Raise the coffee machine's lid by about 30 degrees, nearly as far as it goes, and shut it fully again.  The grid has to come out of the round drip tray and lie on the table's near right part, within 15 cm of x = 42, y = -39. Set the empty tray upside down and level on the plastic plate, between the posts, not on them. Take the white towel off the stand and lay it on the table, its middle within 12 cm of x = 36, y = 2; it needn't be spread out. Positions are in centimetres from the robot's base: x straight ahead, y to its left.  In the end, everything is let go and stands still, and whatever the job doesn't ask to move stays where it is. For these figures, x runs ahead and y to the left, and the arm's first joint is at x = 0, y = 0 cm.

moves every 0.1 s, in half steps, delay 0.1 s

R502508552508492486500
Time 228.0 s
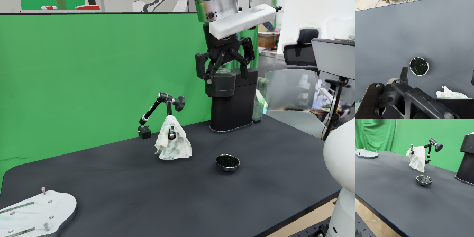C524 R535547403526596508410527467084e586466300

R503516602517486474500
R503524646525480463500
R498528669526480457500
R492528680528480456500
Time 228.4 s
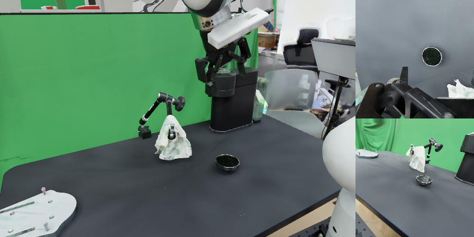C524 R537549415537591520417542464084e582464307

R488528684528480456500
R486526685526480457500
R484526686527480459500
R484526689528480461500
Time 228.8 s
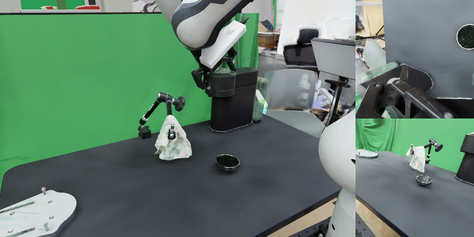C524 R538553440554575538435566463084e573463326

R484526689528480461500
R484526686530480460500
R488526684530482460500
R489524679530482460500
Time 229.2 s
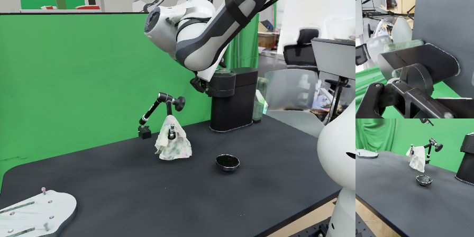C524 R538557465562555556456584467084e567466347

R491524673532482459500
R489530670525488467500
R487534666520492475500
R482538658513498486500
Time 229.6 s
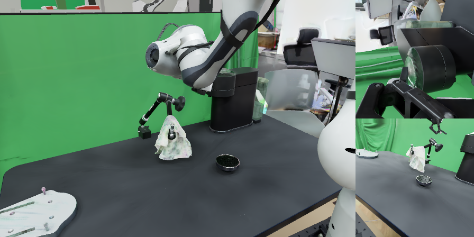C524 R538562489564534569477594475084e563475366

R482542651509500492500
R482536626506502494500
R482530605504502495500
R483514572
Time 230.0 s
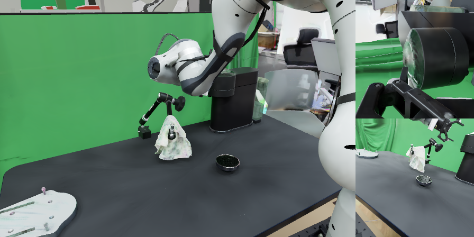C524 R537569507564529571480596479084e559486380

R486502547
R489490529
R490486519
R493484516
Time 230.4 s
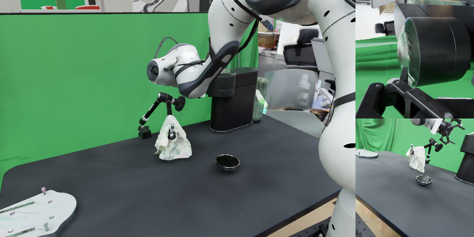C524 R536572513564529571479596479084e558492385

R496486514
R498490513
R500496507
R500500504
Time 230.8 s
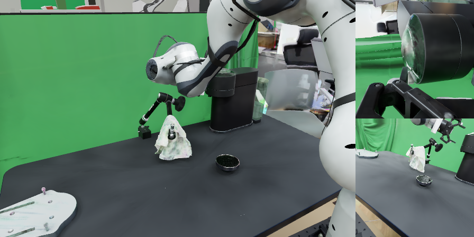C524 R535570515564528571481596480084e557493385

hold
hold
hold
hold
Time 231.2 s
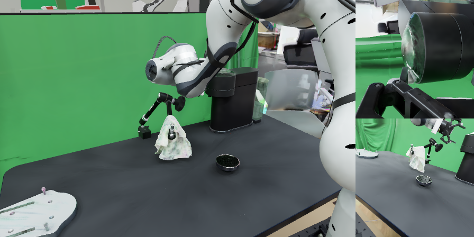C524 R536570515565527571482596480084e556494386

hold
R512508509
R524520521500502500500
R533530534498504501500
R535538542
R532532539
R527524535
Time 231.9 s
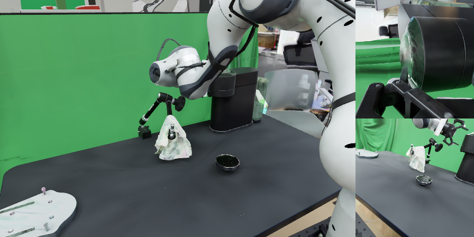C524 R541573518567526569483597481084e557496387

R521514529
R519508526
R511500519499498505500
R513494518
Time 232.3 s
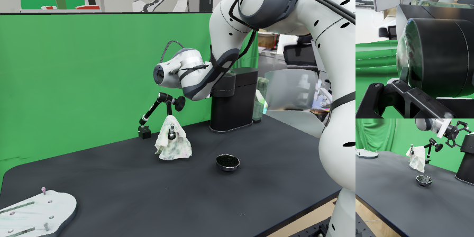C524 R543574521568526569483597480084e557498389

R514484517
R515472519
R516462516
R518454515
R520450511
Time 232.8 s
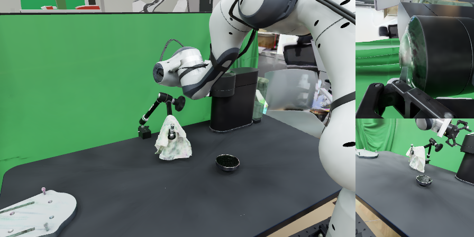C524 R543573522567526569483597480084e557498389

R521446509
R521436509
R521428509
R521428509
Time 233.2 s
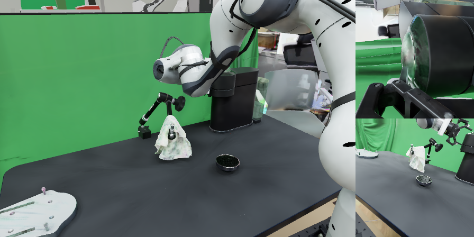C524 R543571522567527569482596480084e558497389

R521430509
R521440509
R520448507
R507462500
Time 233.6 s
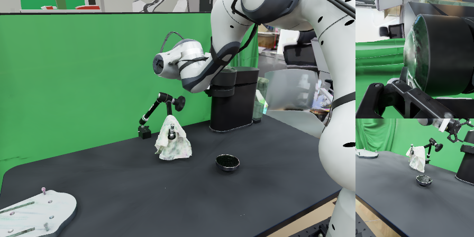C524 R543567522567527569482596480084e558495388

R494472494
R491492492
R484510488
R487524489
R494538490
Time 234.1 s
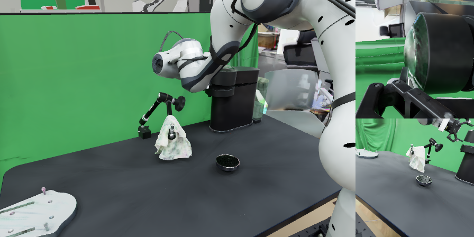C524 R542566522567527569482596480084e558495387

R500540493
R504534495
R505520497
R503508498
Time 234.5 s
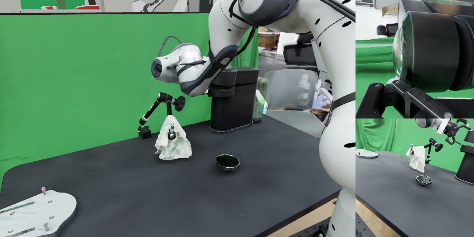C524 R541571521567528569483596478084e557497388

R503502498505500504500
R501502497505500504500
R501502497505500504500
R502504496
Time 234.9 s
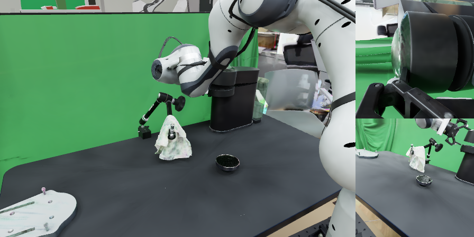C524 R541571522567527569483596479084e557497389

R502504496
R502504496
R501504495
R501502497
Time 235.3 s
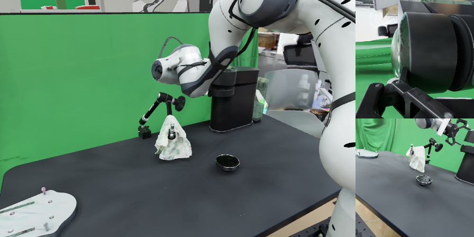C524 R541572522567527569481596480084e557497389

hold
hold
hold
hold
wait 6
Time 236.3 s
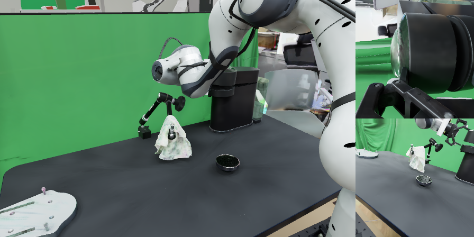C524 R541572521567527570482596480084e557497388

hold
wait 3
R507492505
R516486507
R520488511
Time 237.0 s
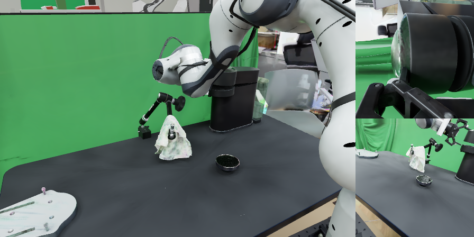C524 R542572521566527570481596480084e557496388

R524490514
R519490510
R513488506
R506482506
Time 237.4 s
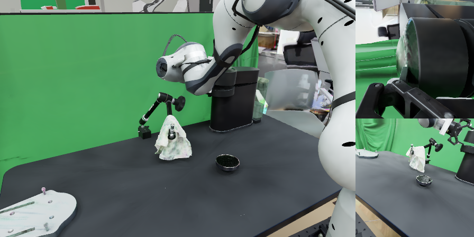C524 R545570523566528569480596481084e559496388

R502478503
R502472503
R504470502
R513454506491500505500
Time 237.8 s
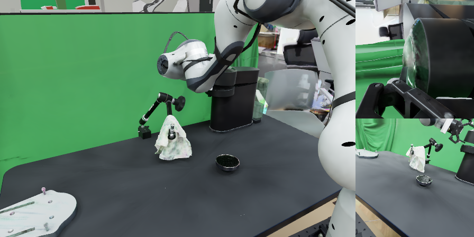C524 R546567524566527570480596481084e560494388

R520432511488500511500
R527406515487500514500
R532386516490502510500
R536378519492502509500
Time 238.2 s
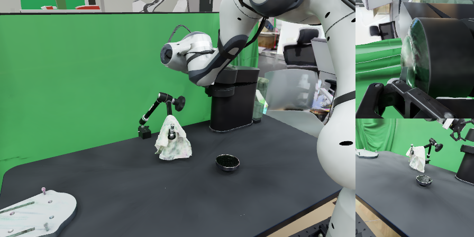C524 R547564524563536569473593476084e562491386

R540382521492502507500
R543388524492502507500
R547394526492502507500
R551398529491502505500
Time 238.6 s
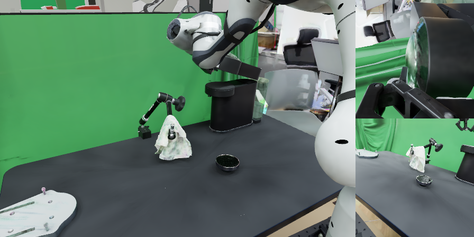C524 R551550526560543568466590473084e566486382

R555400531491502505500
R545422527492502502500
R535444521
R525464516
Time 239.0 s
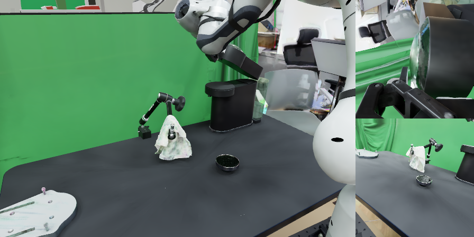C524 R555540529557548567462587471084e569484381

R519474512497502495500
R517476513497502495500
R517476513497502495500
R517476513497502495500
R517476513497504495500
R510500506499504494500
R503522498500504491500
R497546490500504488500
R488568484502504487500
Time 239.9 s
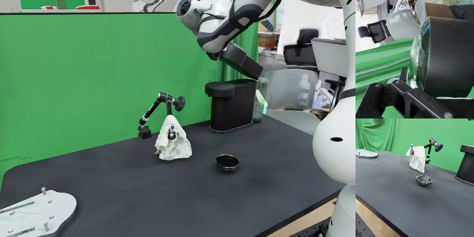C524 R556540529557548567462588470084e570484381

R476580479505504488500
R468584477506504487500
R461586476505506488500
R457592474505506488500
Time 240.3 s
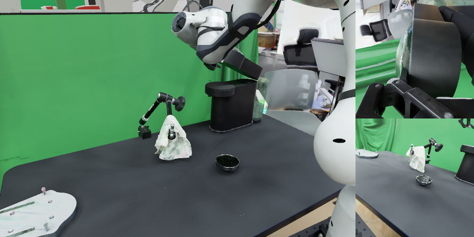C524 R552550525559544568466589471084e568485381

R459596477505506488500
R463598480506506490500
R475572489504506491500
R480566493505504493500
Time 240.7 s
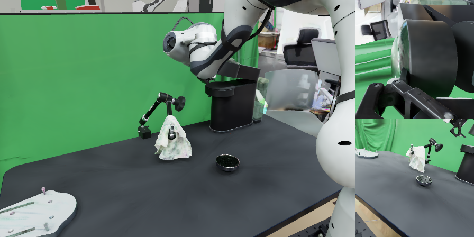C524 R546563521560541568469591472084e564488383

R484558496505504493500
R486554496505504493500
R486554496503504494500
R487548498503504494500
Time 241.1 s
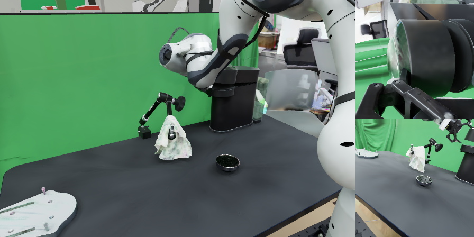C524 R543571520561540568470591473084e561491385

R491542500503504494500
R492536502503504494500
R495528503503506494500
R495526503503506494500
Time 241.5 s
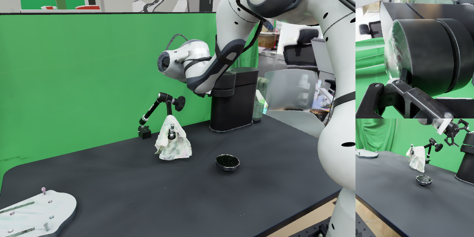C524 R542576519561540568471592473084e560493386

R496526505506504494500
R497528506504504495500
R498528508504504495500
R498524508504504495500
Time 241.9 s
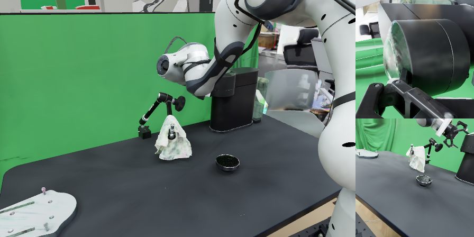C524 R542578518562539568471592473084e559494387

R498524508502504496500
R498524508502504496500
R498524508502504496500
R498524508502504496500
R497524506502504496500
R497524506502504496500
R497524506502504496500
R494502501503504494500
R491478496505504493500
R501472458506504487500
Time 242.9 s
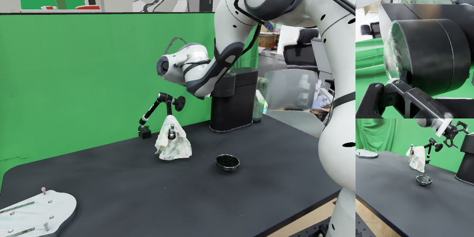C524 R542578518562539569471592474084e559493386

R512466420509504483500
R519470381511504482500
R522472356511502482500
R515482341506502490500
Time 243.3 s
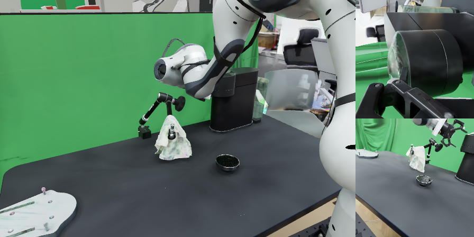C524 R542576509564535568475594476084e559489382

R509488334498502497500
R500496332495504503493
R496502327492506507493
R491504328491508508493
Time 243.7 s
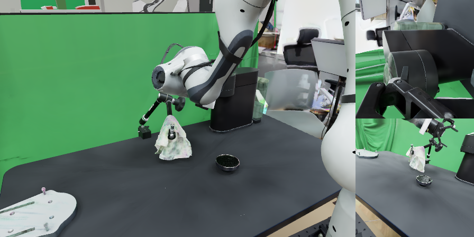C524 R542578487564536568475593474080e560479370

R490508329490508510500
R486508331490506510494
R485508333490506510500
R485516345490506510495
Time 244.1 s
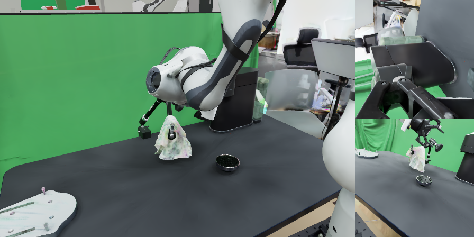C524 R540581462564544563469590469073e561471359

R485526357489504513500
R486544383492504509494
R490556406493502508495
R491576436496502505491
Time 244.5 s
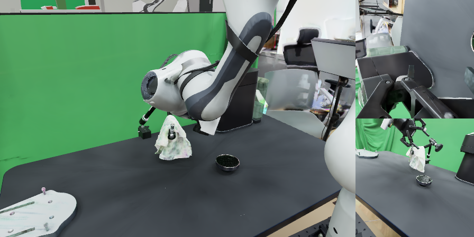C524 R538587441562551559463586464066e562468350

R490590455498502504495
R487608477498502501491
R484624496500500500495
R481636506502500499489
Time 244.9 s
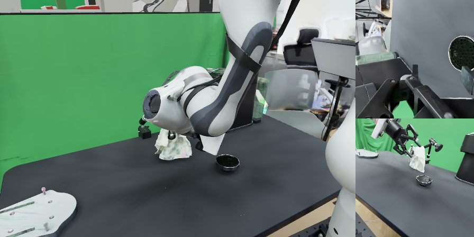C524 R539599433562554557461584463056e560470353

R478642515502500499494
R475624521502500499495
R475606526
R474568527
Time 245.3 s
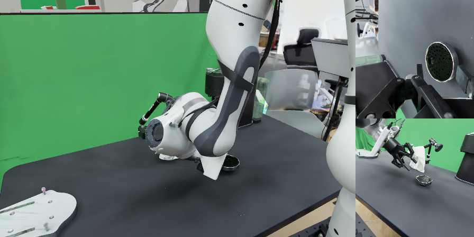C524 R540617431562554557461584462048e554477365

R474538527
R475516526
R477504525505498497500
R481500523505498497500
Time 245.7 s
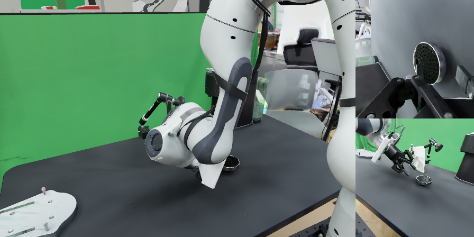C524 R539624431562555556460583462048e551482370

R485502518505500497500
R493504511
R497504506
hold
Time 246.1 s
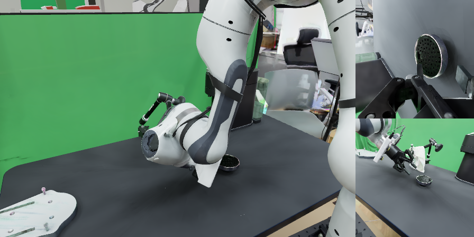C524 R537623434562553558461584463048e549483371

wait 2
R502496499
R502496499
R502496499
R502496499
R502496499
R502496499
R502496499
R502496499
R502496499
R502496499
R501498497
R502498496
